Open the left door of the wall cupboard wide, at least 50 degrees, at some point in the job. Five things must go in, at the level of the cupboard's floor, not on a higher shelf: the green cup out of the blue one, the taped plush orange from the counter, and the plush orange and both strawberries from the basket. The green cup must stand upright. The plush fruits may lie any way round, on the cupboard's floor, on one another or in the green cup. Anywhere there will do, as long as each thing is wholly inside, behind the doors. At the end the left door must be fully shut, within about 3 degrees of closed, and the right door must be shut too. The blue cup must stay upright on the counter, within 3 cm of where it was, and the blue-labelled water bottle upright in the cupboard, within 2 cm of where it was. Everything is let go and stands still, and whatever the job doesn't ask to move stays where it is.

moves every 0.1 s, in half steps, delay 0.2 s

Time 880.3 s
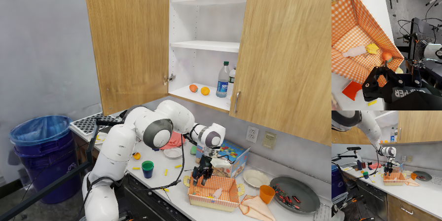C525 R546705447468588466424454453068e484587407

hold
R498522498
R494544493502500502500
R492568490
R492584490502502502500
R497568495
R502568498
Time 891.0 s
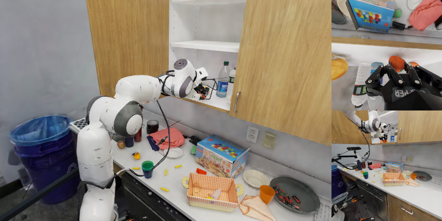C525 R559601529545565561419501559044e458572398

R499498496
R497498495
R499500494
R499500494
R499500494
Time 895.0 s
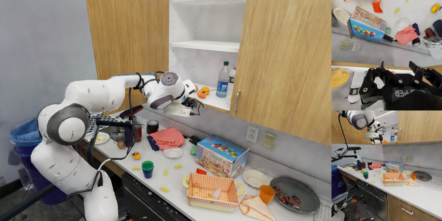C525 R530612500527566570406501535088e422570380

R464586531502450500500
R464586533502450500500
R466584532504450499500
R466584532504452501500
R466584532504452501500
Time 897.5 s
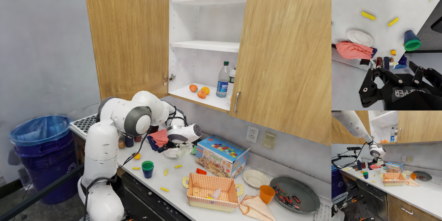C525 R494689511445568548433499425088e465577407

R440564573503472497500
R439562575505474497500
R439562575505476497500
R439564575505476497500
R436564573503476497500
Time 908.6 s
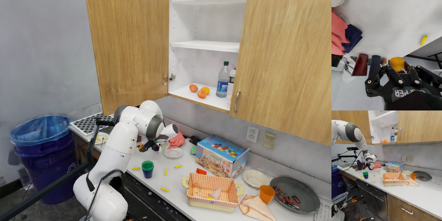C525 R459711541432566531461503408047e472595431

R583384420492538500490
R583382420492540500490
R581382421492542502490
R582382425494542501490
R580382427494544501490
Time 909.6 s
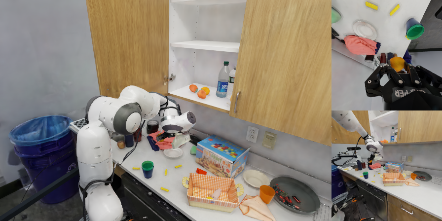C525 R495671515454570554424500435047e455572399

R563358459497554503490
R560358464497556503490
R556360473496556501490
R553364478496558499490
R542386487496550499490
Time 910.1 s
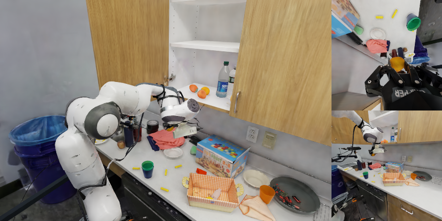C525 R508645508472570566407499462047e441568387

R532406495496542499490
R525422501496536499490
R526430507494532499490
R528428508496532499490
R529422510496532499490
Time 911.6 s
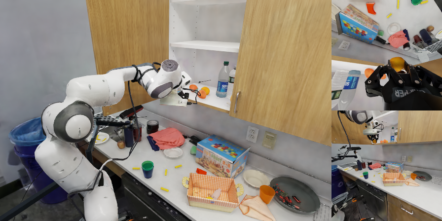C525 R520604509517574565403500526047e425569384

R566450602505518503490
R571464609505512503490
R572474611507508505490
R570478614509506504490
R564478613509504504490
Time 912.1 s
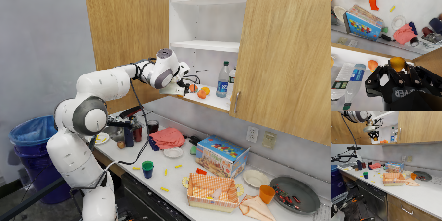C525 R526597521528575560408503538047e434569391

R561478609509502504490
R550476585509502504490
R546484576509502504490
R539492565509504504490
R532496561509504502490
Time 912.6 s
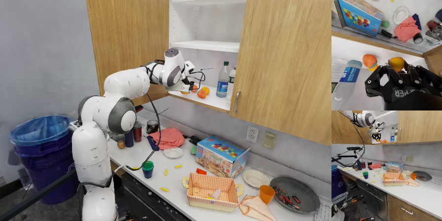C525 R534598536528575560408503539047e452571399

R526494554509504502490
R524496546507504503490
R525496539507504503490
R524498534507506503490
R525498531507506503490
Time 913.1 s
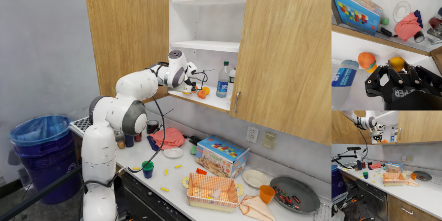C525 R537601543527575561408502538047e460574402

R523498532508506500490
R523498532508504500490
R523498530506504501490
R522496526506506501490
R520492524506506501490
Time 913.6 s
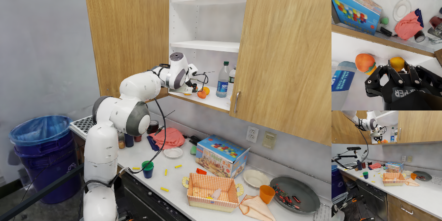C525 R538604545526575561408501538047e462575403

R520490524506506501490
R519490522506506501490
R519490522506506501490
R519490522506504501490
R517492521504504501490
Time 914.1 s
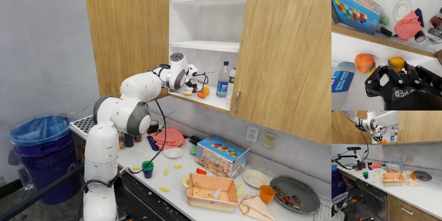C525 R539604545527575561408501539047e463575404

R514496515
R508496508
hold
R499496496
R497496495
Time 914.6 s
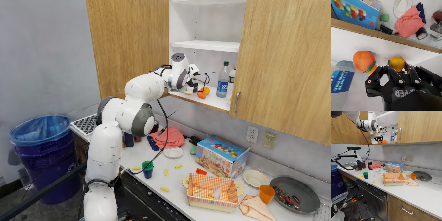C525 R541603548527573562409500540047e466577406

R494498493
R494498493
R496498493
R496498493
R496498493
R496500493
R496502493
R499504494
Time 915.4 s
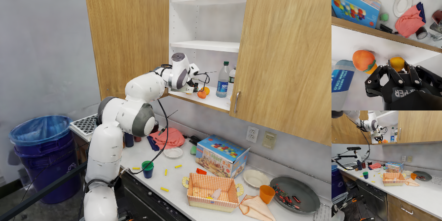C525 R541603549527573563408500540047e466577406

R499506494
R499506494
R501506496
R501504496
hold
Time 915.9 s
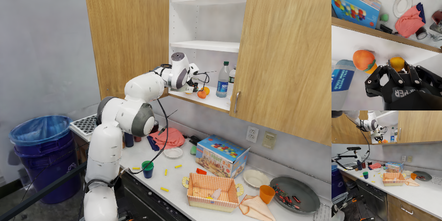C525 R541603548527573562408500540047e466577406

hold
hold
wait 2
R500498500502500500527
R500498500502500500527
R487480487502498500527
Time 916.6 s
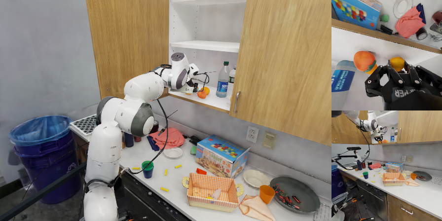C525 R541603548528574562409500541047e465576405

R472464474502498500520
R456452457502498502506
R443450445
R434460433
R431470427
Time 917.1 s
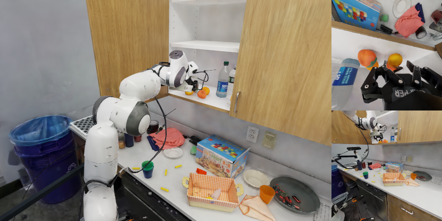C525 R539598544528573563409499542074e460574403

R430484425
R430494423
R433504421497496497500
R435510420498494498500
R438524422498492498500
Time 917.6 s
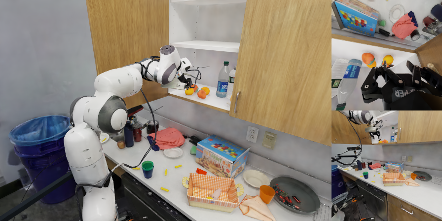C525 R527592532527573563409498542074e443570395

R439534428500488500500
R441548435502486500466
R442556443502484502466
R448562450504482501467
R452564457506480501485
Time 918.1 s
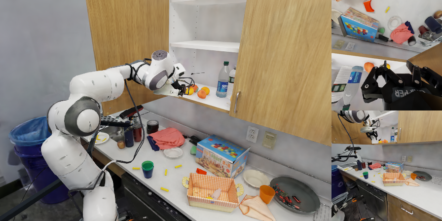C525 R517599518525574562408498540064e426570388

R455566463506480501500
R458568466506480501500
R459568472506478501500
R459568474508478500500
R460568476508478500500
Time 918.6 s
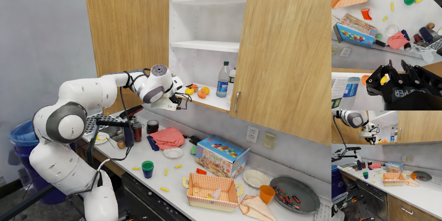C525 R511614509519575564405496532040e418571381

R460568476508478500500
R458568478506478501500
R458566478506478501500
R459566480508478500500
R459564480508478500500
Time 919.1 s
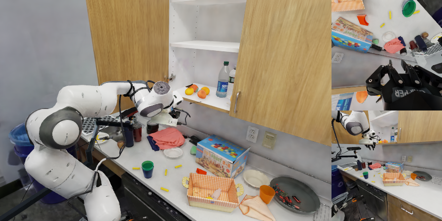C525 R507630501510574566403493523040e417571375

R459566480508478500500
R459564482508478500500
R458564485508478500500
R459564489508478500500
R459566493508478500500
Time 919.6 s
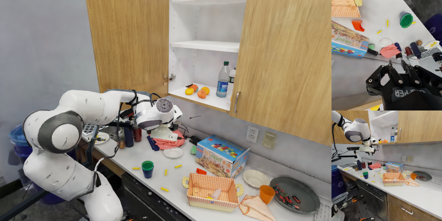C525 R502646494502574568401490514040e418571372

R460566497508480500500
R462570502508480500500
R465574508508480500500
R466578514506480501500
R469582517506482501500
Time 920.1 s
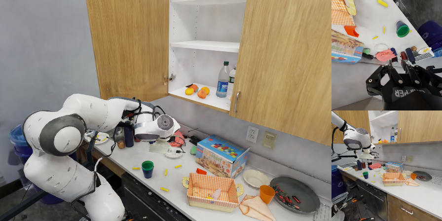C525 R496661488494572569401488505040e420571370

R468582523506482501500
R469584527506482501500
R468584532504482501500
R471584535504484501500
R479558535504486499500
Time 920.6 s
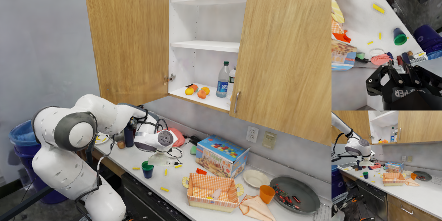C525 R490677486487570570401485496040e427569374

R482554537504488499500
R484544540506490499500
R485540544505490497500
R489532543505490497500
R492528545503492497500
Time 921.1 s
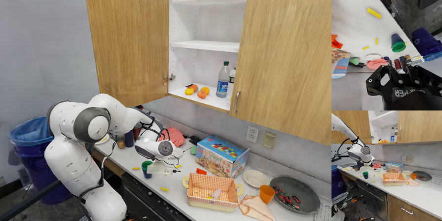C525 R485690487482570569402483491040e435568381

R493522544505492497500
R493520544505492497500
R493518543505492497500
R493518543503492497500
R493518543503492497500
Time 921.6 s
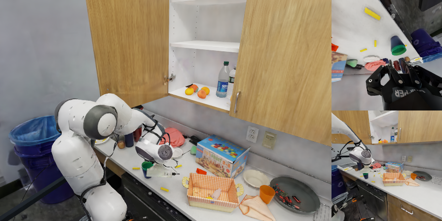C525 R484695488480570569402483489040e439568385

R491518543505492497500
R493512543505494497500
R495508540505494497500
R497504540503494497500
R496500538503494497500
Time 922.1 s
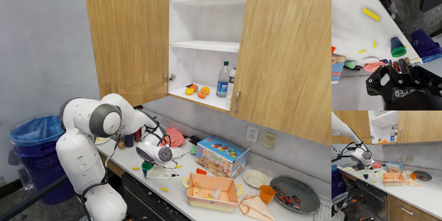C525 R483698488479570569402483488040e441568388

R496498538505494497500
R496500536505494497500
R497502531503496497500
R498504521
R501504512
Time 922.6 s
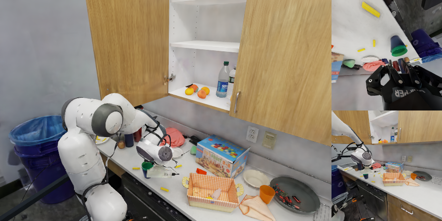C525 R483698491479569570402484486040e442569389

R501502504
hold
R499496496
R499496496
R499496496
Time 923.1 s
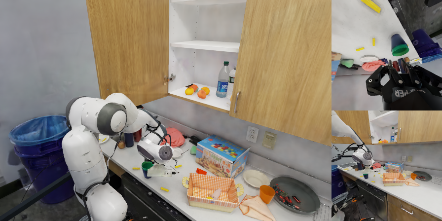C525 R483699494479569569402484485040e444569392

R499496496
R497494497
R497494497
R497494497
R499494496
R499496496
R499496496
R499498494
R499500494
R497500495
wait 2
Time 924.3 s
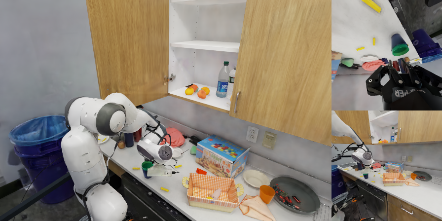C525 R483698493479569570402485486040e444569391

hold
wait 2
R500510516
R499522533
R500538539
R503552542
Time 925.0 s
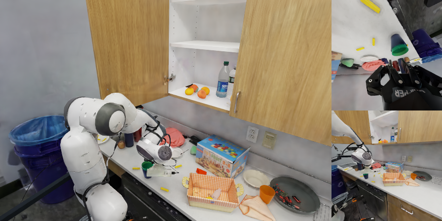C525 R482698493479568570402484486040e444569391

R507562539
R512556534
R511552530
R512546528
R510542525
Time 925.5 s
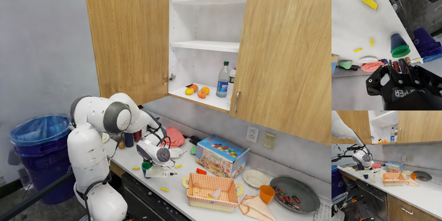C525 R481703497479568570402483487040e447570396

R509540523
R507540523
R509538523
R509536521
R509536521
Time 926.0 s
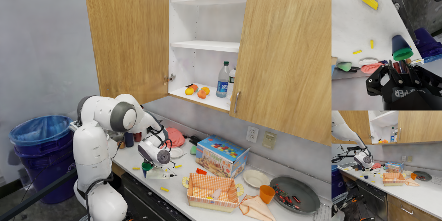C525 R481707498479568570402483487040e451571400

R508530519
R508528517
R508524517
R507522515
R507522515
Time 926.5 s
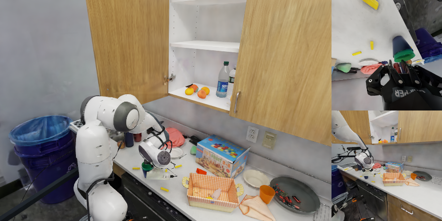C525 R481709499479568570402483487040e452572403

R507522515
R505520513
R504516509
R503510505
R502502502
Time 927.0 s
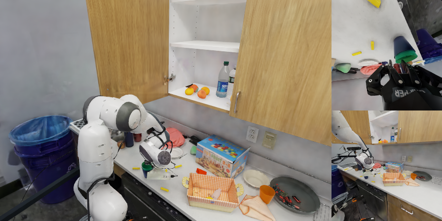C525 R481711501479568570402484486040e454573404

R502496500
R502492498
R501492496
R501494496
R499494496
R499492496
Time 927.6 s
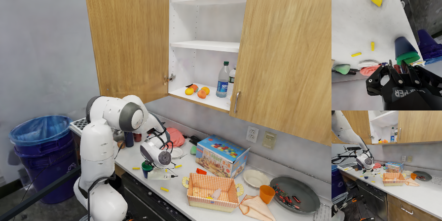C525 R482713502479569569402484486040e455574406

R497492497
R497492497
R497494497
R497496495
R497500495
R497500495
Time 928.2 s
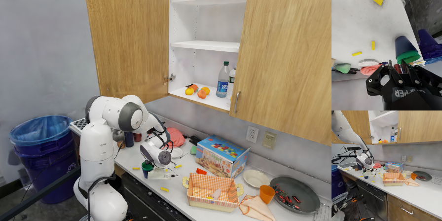C525 R482712502479569570402485486040e455574406

R497500495
hold
hold
hold
hold
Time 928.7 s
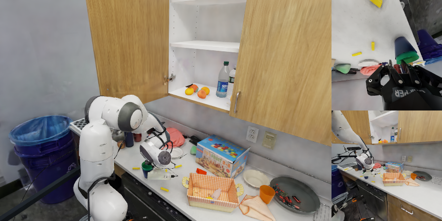C525 R482712501479569569402485486040e455574406

hold
R498500502500500500460
R498500502500500500460
R498500502500500500461
R498500502500500500479
R498500502500500500495
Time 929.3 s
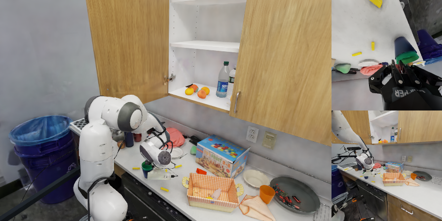C525 R482712501479569569402485486013e455573405

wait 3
R500478502
R502458502
R502436500
R497420497
R494406491
